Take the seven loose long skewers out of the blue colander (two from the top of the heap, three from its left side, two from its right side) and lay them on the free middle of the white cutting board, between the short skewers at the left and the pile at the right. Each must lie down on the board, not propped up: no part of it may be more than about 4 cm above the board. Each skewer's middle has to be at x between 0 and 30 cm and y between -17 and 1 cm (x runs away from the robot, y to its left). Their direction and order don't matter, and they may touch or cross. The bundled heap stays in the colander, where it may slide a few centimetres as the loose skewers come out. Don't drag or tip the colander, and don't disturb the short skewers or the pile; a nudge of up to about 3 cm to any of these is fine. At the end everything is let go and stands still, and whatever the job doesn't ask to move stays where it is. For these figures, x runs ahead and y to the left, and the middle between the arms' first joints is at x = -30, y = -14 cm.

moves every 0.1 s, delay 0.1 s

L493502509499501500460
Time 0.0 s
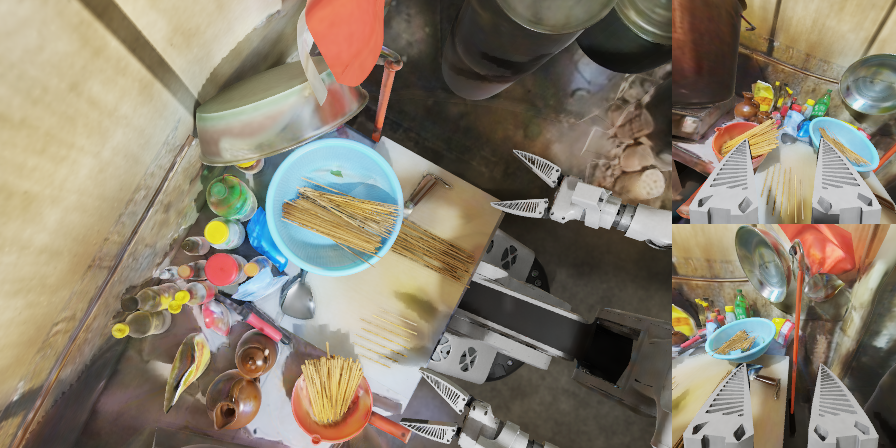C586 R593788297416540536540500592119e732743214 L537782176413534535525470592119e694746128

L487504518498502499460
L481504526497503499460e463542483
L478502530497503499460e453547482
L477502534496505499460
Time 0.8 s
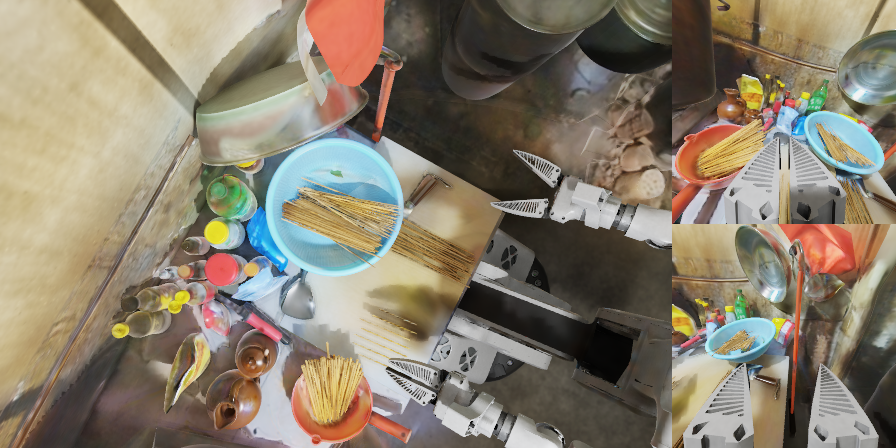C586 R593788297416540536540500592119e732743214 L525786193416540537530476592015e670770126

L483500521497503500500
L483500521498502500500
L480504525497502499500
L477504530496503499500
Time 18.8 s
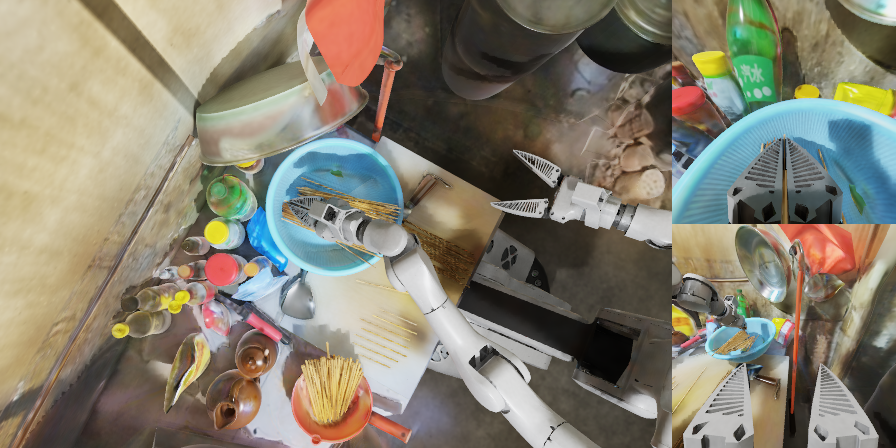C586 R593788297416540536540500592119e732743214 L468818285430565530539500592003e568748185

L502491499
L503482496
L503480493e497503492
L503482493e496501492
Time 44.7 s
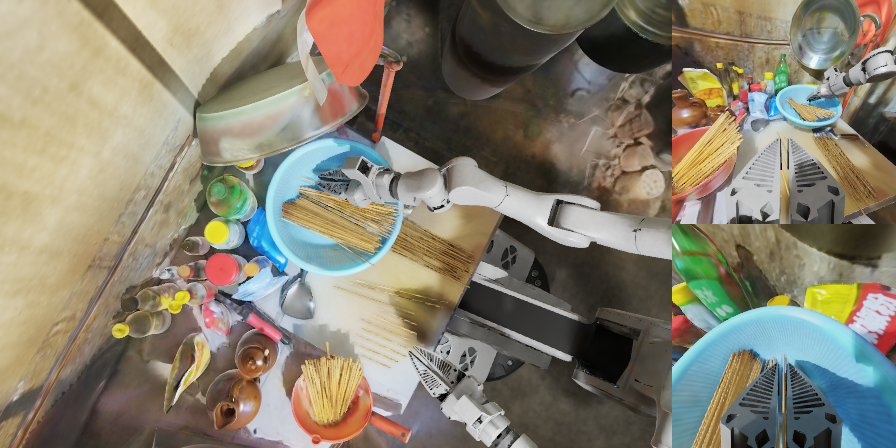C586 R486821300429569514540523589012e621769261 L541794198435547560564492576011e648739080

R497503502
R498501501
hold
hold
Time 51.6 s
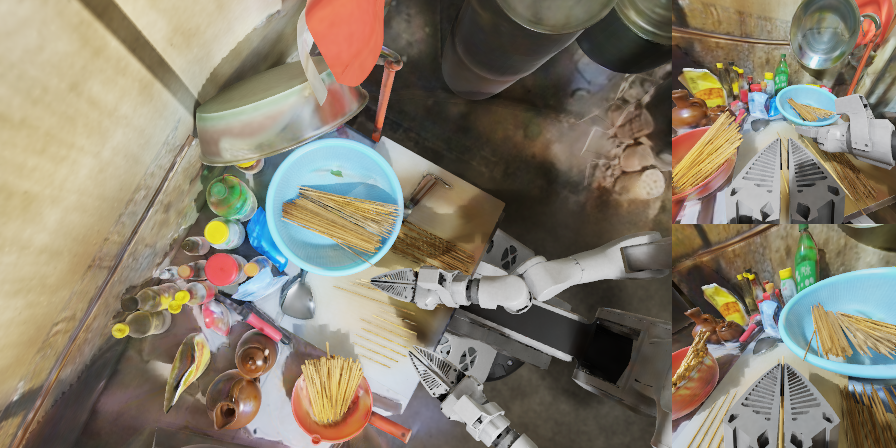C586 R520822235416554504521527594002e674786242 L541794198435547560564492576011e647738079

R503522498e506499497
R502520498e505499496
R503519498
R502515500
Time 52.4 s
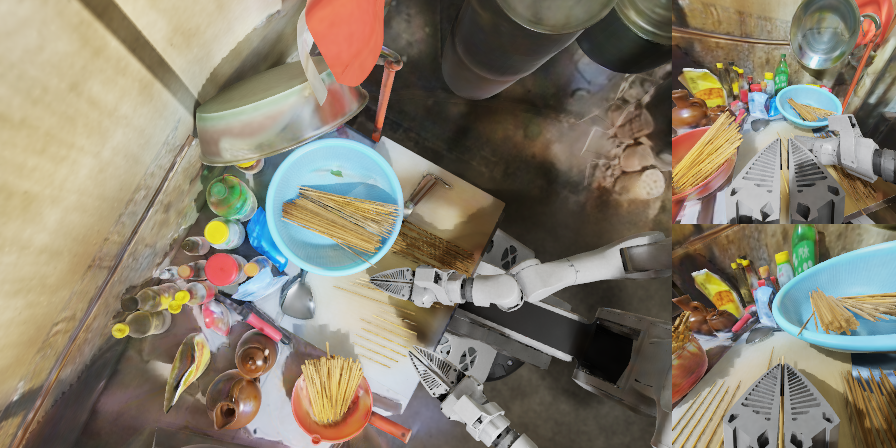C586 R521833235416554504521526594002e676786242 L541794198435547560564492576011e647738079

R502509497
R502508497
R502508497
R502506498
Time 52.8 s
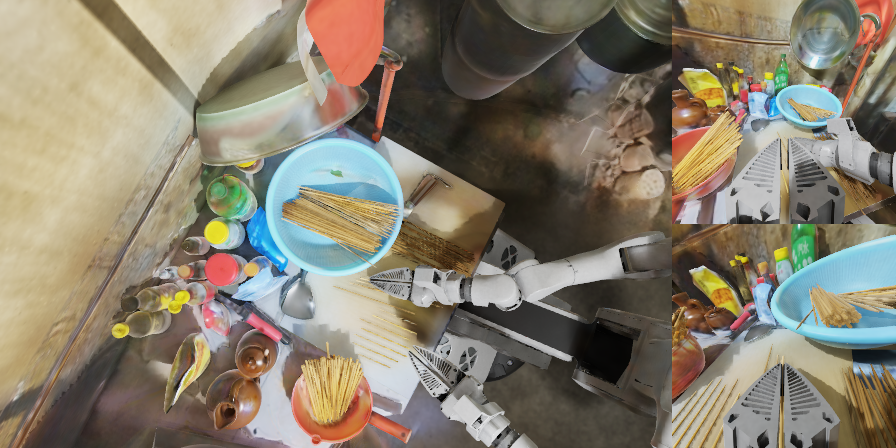C586 R521836235416554504521526594002e676786242 L541794198435547560564492576011e647738079

R502504498500499500514
R502502497500499500510
R502503498501500500507
R502503499
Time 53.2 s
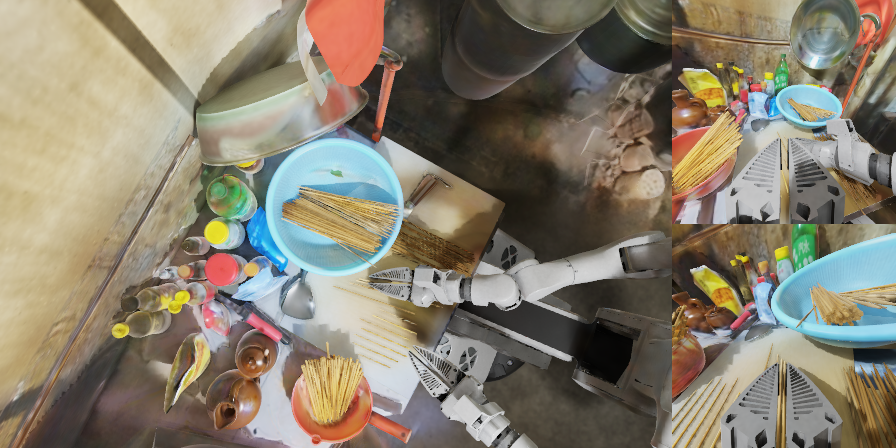C586 R521836235416554503521527594012e676786242 L541794198435547560564492576011e647738079

R502503498
R502501498
R501501498
hold
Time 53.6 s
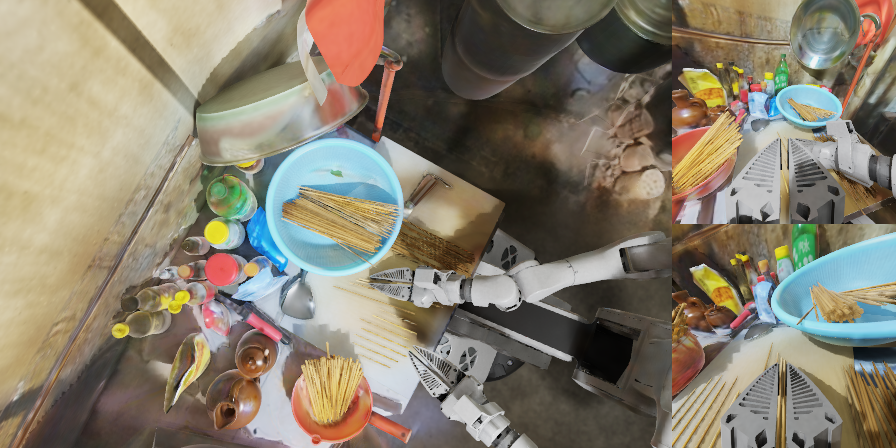C586 R521837235416554504521526594012e677786242 L541794198435547560564492576011e647738079

hold
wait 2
R500486500499500499500
R500471501498500498500
R500454504497500498500
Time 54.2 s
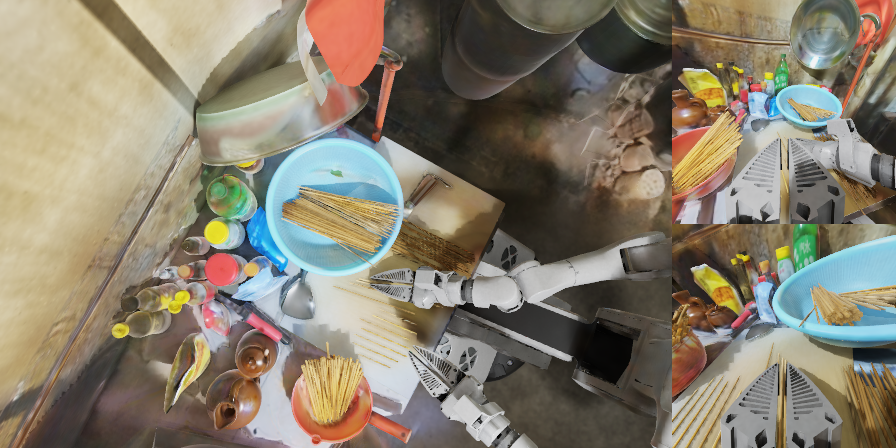C586 R522834234417555503521526594012e676786241 L541794198435547560564492576011e647738079

R501444506497500498500
R500439509497500498500
R498439510496500497500
R489450522496500497500e451491481
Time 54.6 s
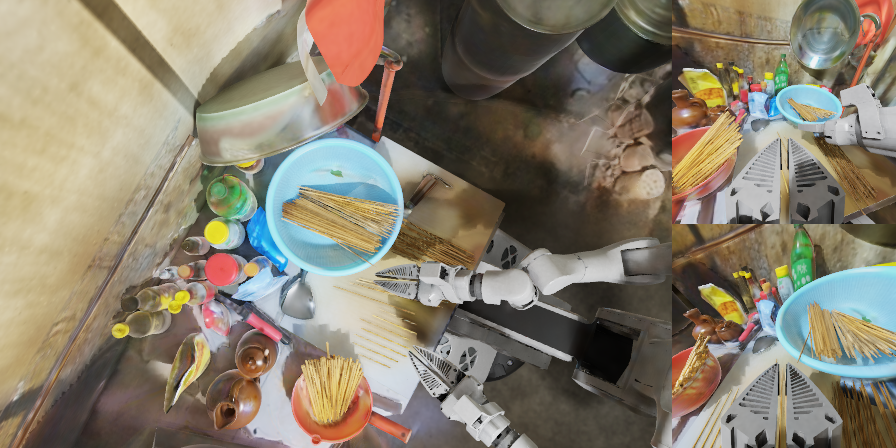C586 R523814238419559502523529593012e668785238 L541794198435547560564492576011e647738079

R480460533495500497500
R478478534496500498500
R478491527497500499500
R479500528e474499529
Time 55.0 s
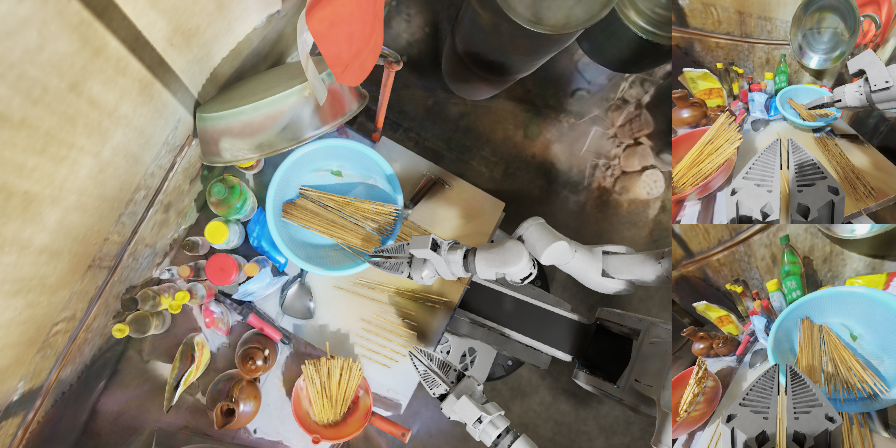C586 R516803251422563500526532591012e650781235 L541794198435547560564492576011e647738079

R486499518499499499500e484501528
R487502527500500499500
R483503530498500499500
R480504534498501498500
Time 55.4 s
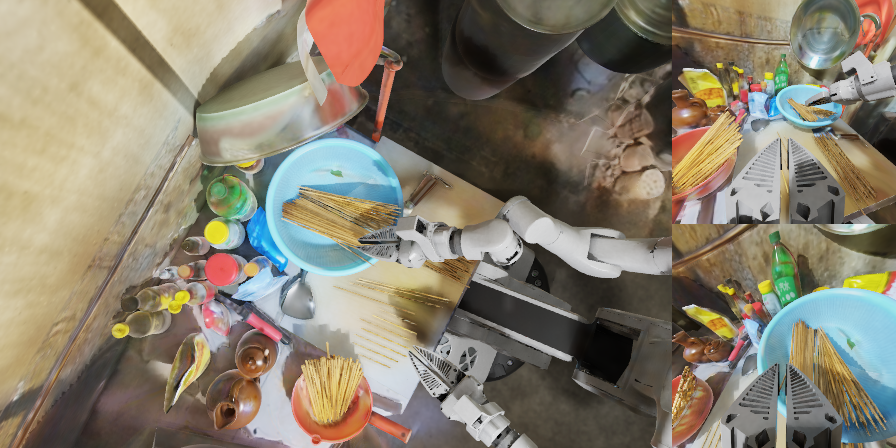C586 R510804260424564498526534590012e642781245 L541794198435547560564492576011e647738079

R486500521
R487500521499500500500e490497531
R484503527498499499500e489495540
R481505538499501498500
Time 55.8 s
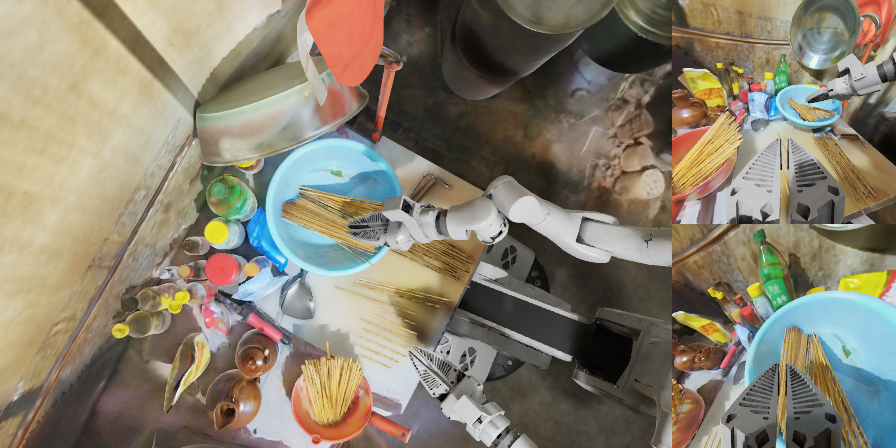C586 R504806269425566496527536589012e636779254 L541794198435547560564492576011e647738079

R486499525
R486499524499500499500
R483502529498500499500e489488536
R481502537498501499500e488485541
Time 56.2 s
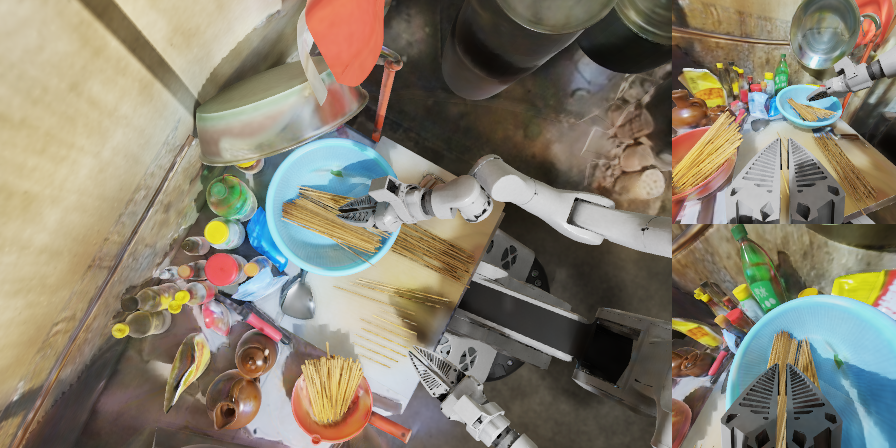C586 R498808279427568495528537589012e631775264 L541794198435547560564492576011e647738079

R487500528
R486501524500501499500
R482506524498500498500
R479506532e484478527
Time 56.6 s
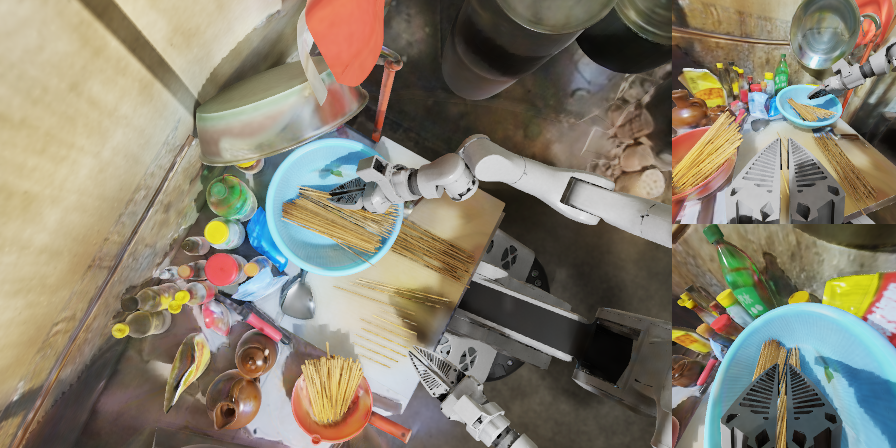C586 R493810288428569494529538588012e627771274 L541794198435547560564492576011e647738079

R480509524e489483521
R483511517
R487512510
R490507506
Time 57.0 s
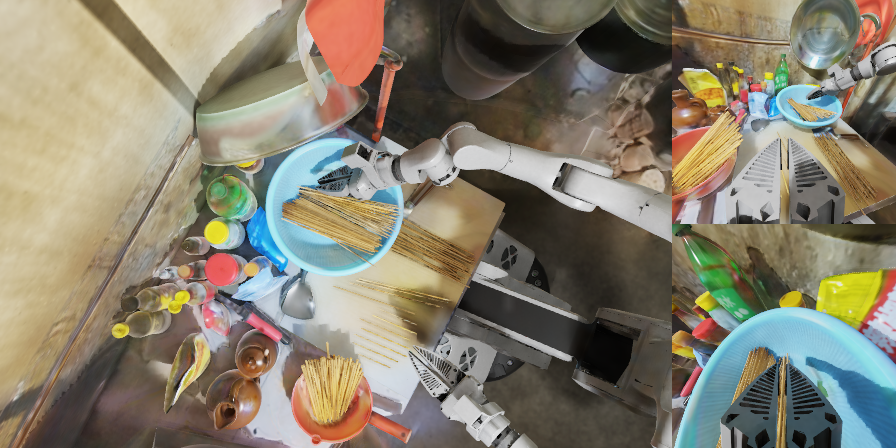C586 R486817296429570494530538587012e622765281 L541794198435547560564492576011e647738079

R492506504
R493506502
R494505500
R494503499
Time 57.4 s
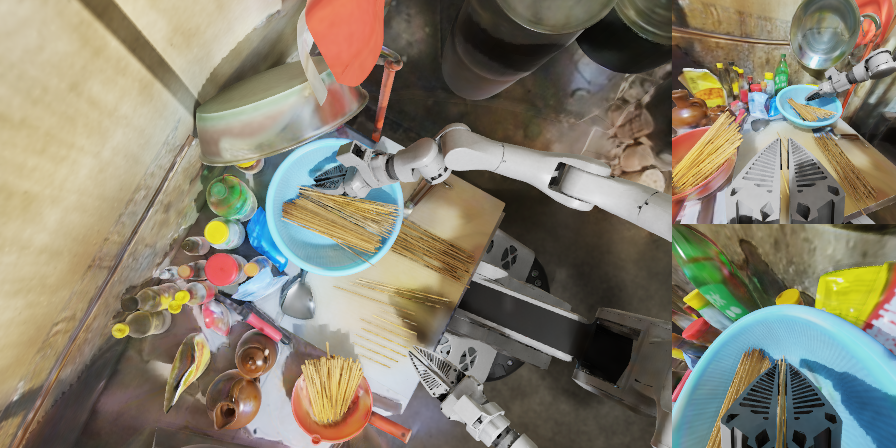C586 R483821298429570494530538587012e621763281 L541794198435547560564492576011e647738079

R494502499
R495502500
R495502500
R495502500
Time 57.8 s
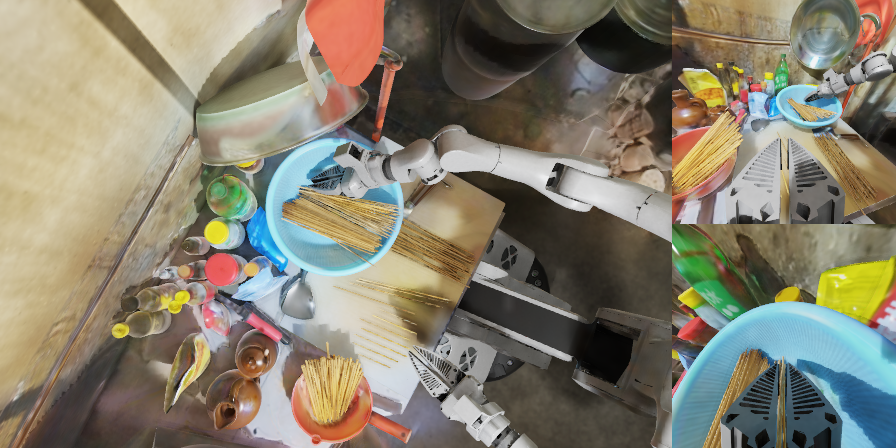C586 R482823298429570494530538587012e619763280 L541794198435547560564492576011e647738079

R496500499
R497499499
R498498499
R498498499
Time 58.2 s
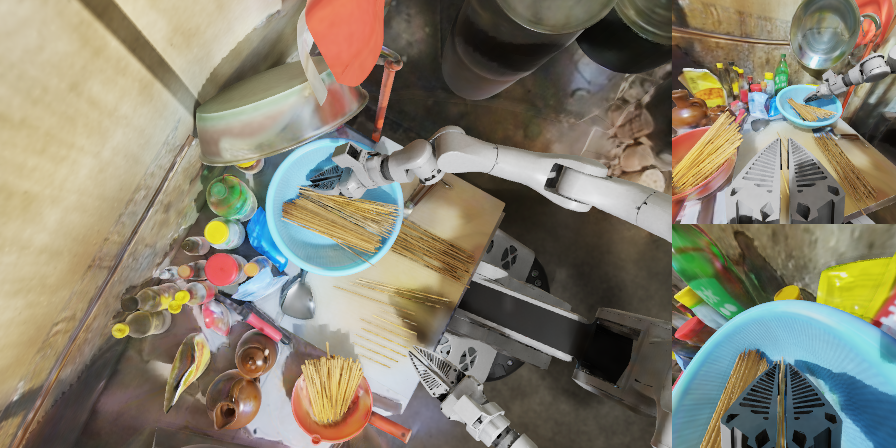C586 R481824298429570494530538587012e619762280 L541794198435547560564492576011e647738079

R498497499
R499497499
R499498499
hold
hold
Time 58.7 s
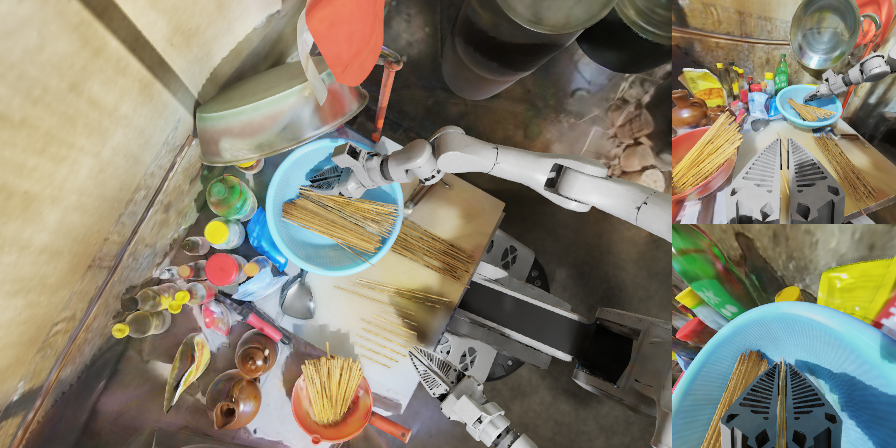C586 R480823298429570494530538587012e619762280 L541794198435547560564492576011e647738079

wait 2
R493508499
R487516499499498500500
R488514500
R492507503
R496506499
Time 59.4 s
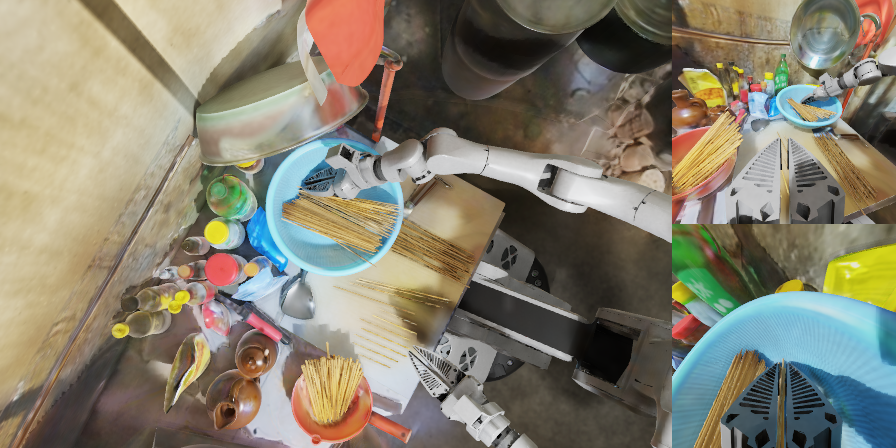C586 R477828297429570492528539588012e615758279 L541794198435547560564492576011e647738079

R499506499
R500505499
R502506499
R502505499501500499488
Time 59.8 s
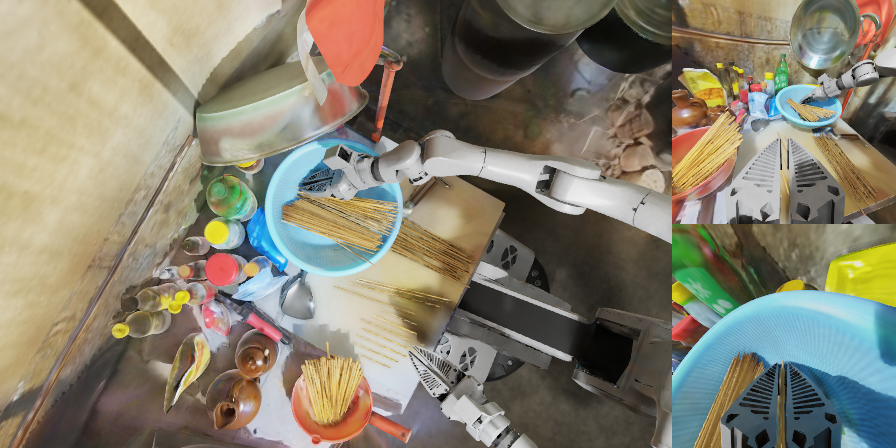C586 R475829297428569492528540587012e614758278 L541794198435547560564492576011e647738079

R503505499501500499488
R502504500
R502504500
R502504500
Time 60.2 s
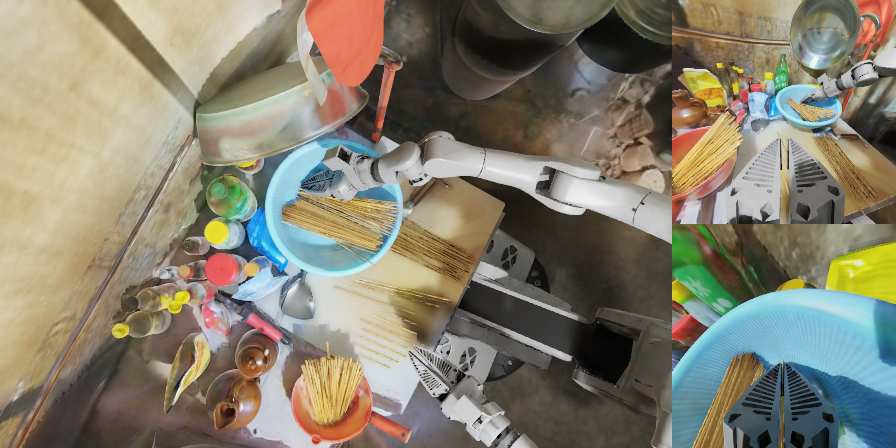C586 R475829296428569492528539588002e614758278 L541794198435547560564492576011e647738079

R501494504501501503498
R500485509502501506498
R499478513502502509498
R499475514501503509498
R500474510500502506498
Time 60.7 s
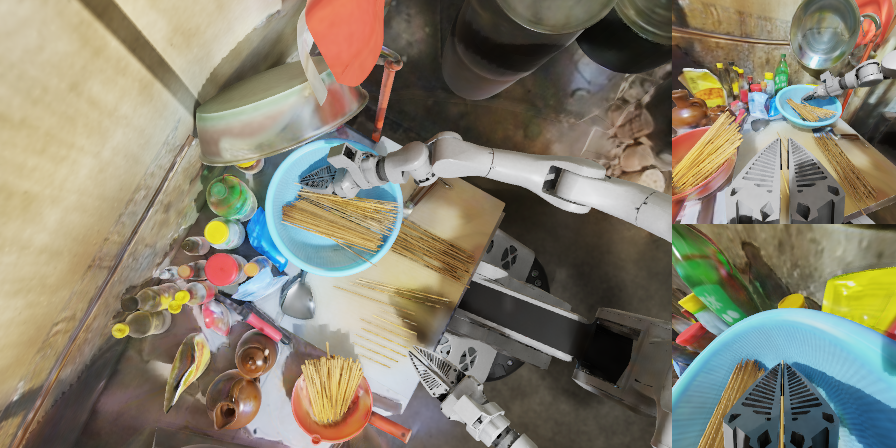C586 R475823299423563495526538589002e619762280 L541794198435547560564492576011e647738079

R501473506
R501473503
R500474502
R499483502
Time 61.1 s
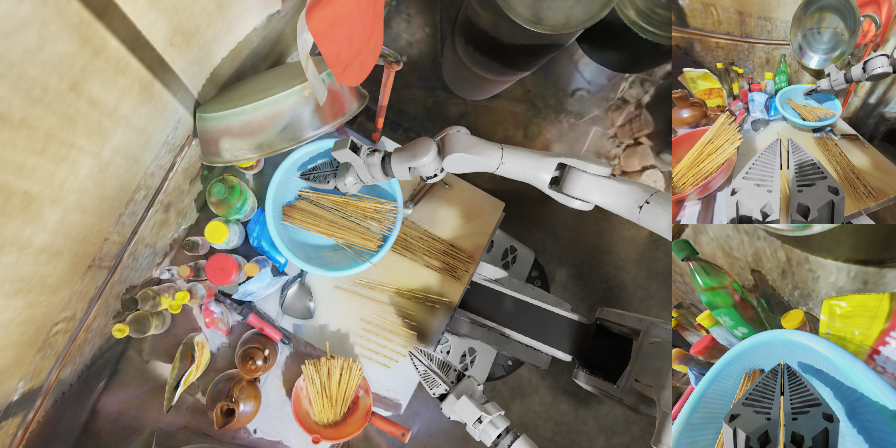C586 R475813301421561496526539588002e622764281 L541794198435547560564492576011e647738079

R498490503
R499495503
R500496503
R500496502
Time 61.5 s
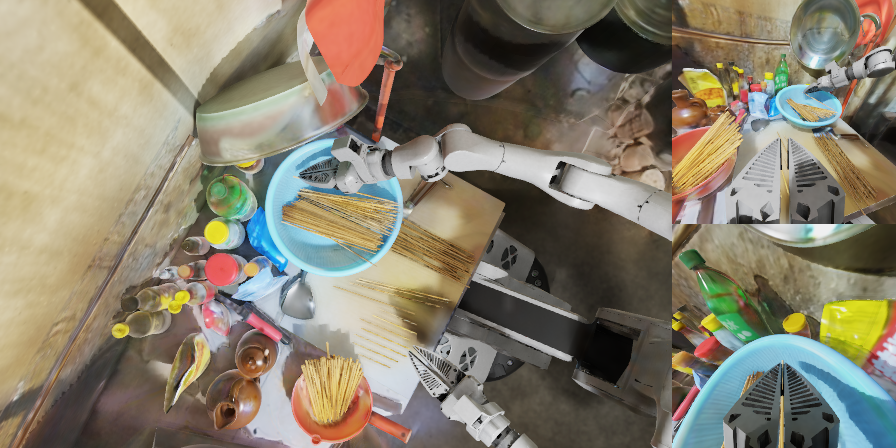C586 R475811301420560496525539589002e621763282 L541794198435547560564492576011e647738079

R500496502
hold
hold
hold
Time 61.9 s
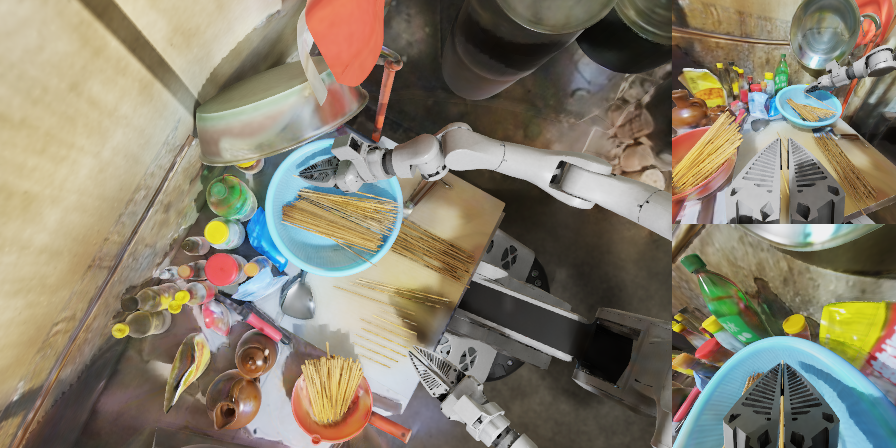C586 R475810301420560496525539588002e620763281 L541794198435547560564492576011e647738079

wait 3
R499496493503501495499
R499491486506503490499
R495486473508505493499
R494489467510507496499
R496498466511508497499
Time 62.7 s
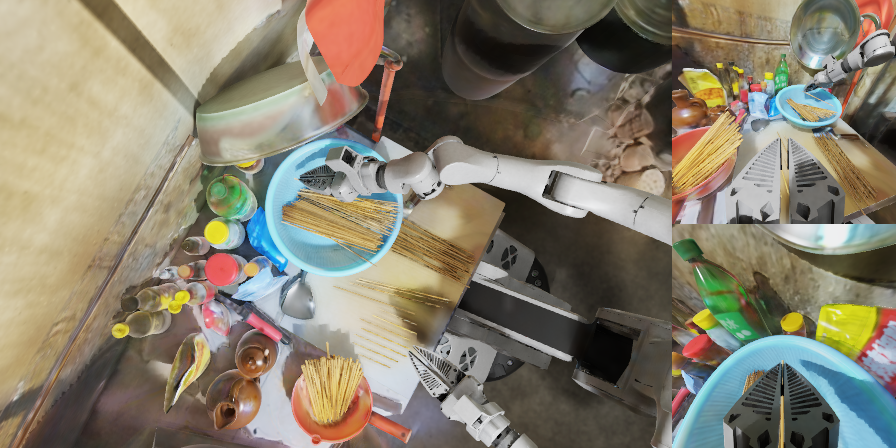C586 R475808297427568509536527589001e615761275 L541794198435547560564492576011e647738079

R496501469510507497499
R497501477507505498500
R497505486504502500500
R498508493502500502500
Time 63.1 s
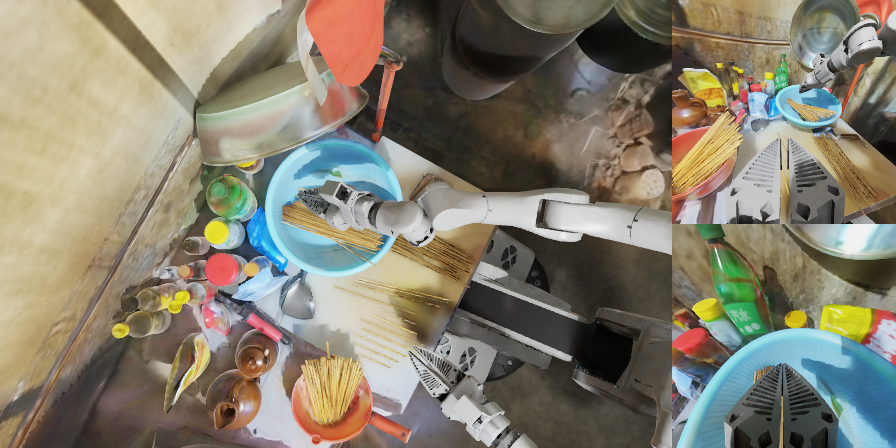C586 R475808288431569523545515588000e613762263 L541794198435547560564492576011e647738079

R500511496502500502500e507508489
R500507498e504505489
R499506494
R499505498
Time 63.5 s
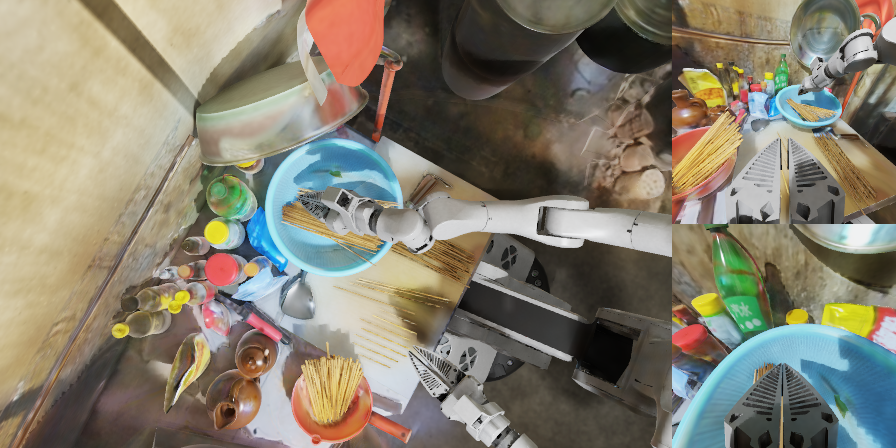C586 R475812286430567525545514588000e615764260 L541794198435547560564492576011e647738079

R499506500501500501500
R499506500
R500507500501500501500
R500506500
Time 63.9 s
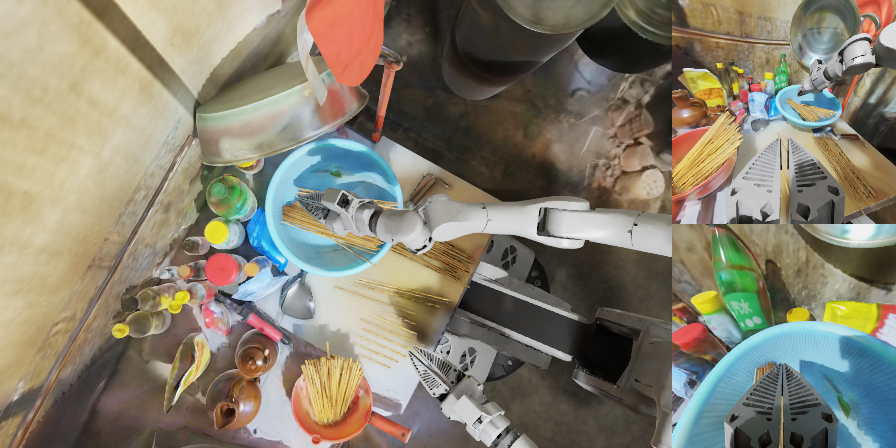C586 R474813286429566525545514588000e616765259 L541794198435547560564492576011e647738079

R500504500
hold
hold
hold
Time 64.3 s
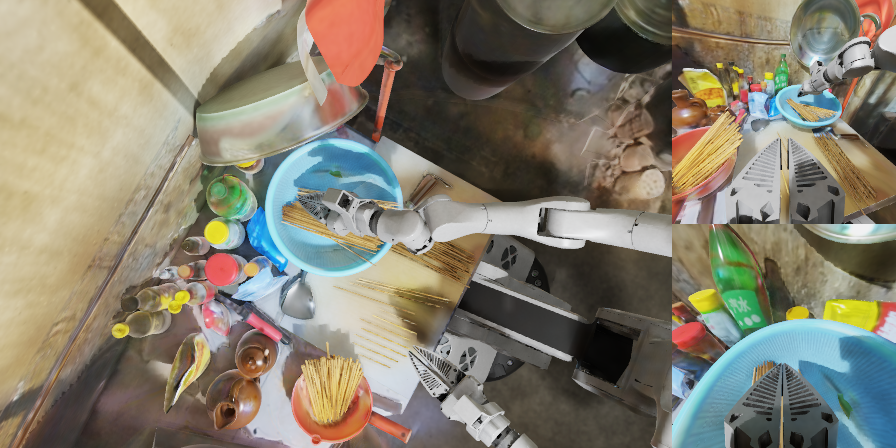C586 R474815286429566525545515588000e616765259 L541794198435547560564492576011e647738079

hold
hold
R500500499500500501514
R500500500500500501510
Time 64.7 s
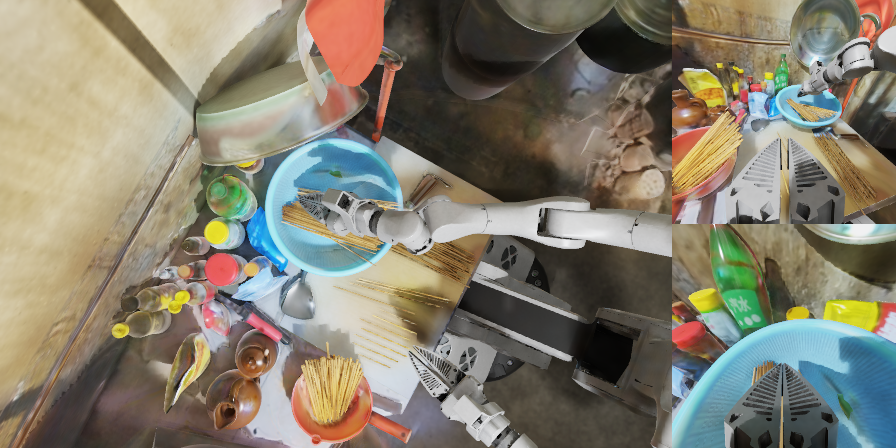C586 R474815286429566525545514588001e616765259 L541794198435547560564492576011e647738079

R500499500500500500508
hold
hold
hold
